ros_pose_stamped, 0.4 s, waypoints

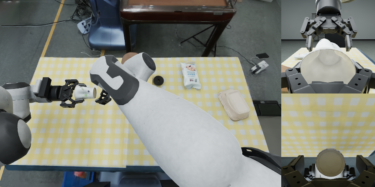R 520 132 224, 0 70 -72, -100 2 1, 85. L 523 208 213, -2 -100 0, -100 2 0, 67. Camera 228 -60 867, 40 -1 -92, -3 -100 0
right_pose: {position: {x: 0.5199, y: 0.1321, z: 0.2241}, orientation: {x: -0.648, y: 0.661, z: 0.268, w: 0.265}}
right_gripper: {position: 0.0849}
left_pose: {position: {x: 0.5228, y: 0.2084, z: 0.2135}, orientation: {x: 0.496, y: -0.505, z: 0.496, w: 0.503}}
left_gripper: {position: 0.0668}

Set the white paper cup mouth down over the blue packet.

right_pose: {position: {x: 0.5198, y: 0.1734, z: 0.1861}, orientation: {x: -0.644, y: 0.663, z: 0.268, w: 0.271}}
left_pose: {position: {x: 0.5231, y: 0.2084, z: 0.2132}, orientation: {x: 0.496, y: -0.506, z: 0.496, w: 0.503}}
left_gripper: {position: 0.0663}
